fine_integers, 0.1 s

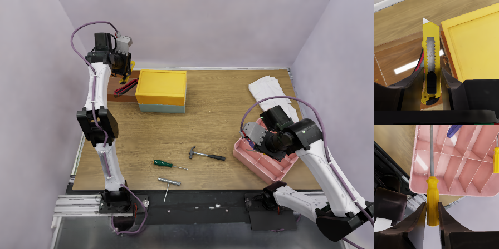R 137 -276 211, 24 4 -97, 86 -47 20, 17. L 556 309 213, 66 -26 -70, -37 -93 0, 22. Camera -165 43 961, 50 -1 -87, -1 -100 0
13750,-27612,21100,25904,15616,3499,1718,55645,30910,21321,27200,-5193,11418,2249

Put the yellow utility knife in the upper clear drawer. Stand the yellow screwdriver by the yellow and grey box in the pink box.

13327,-29259,20945,25641,15114,3151,0,55577,30914,20661,27272,-5191,11132,0
